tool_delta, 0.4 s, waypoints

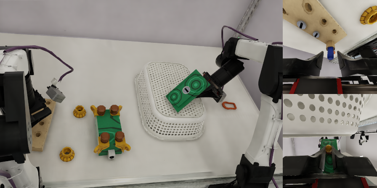R 295 598 611, -64 68 -35, 46 -3 -89, 22. L -236 652 430, 2 100 1, 71 -1 -71, 53. Camera 731, 14 71 69, 98 -19 0

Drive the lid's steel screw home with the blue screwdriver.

R481460424517529449478 L497506460497498500499
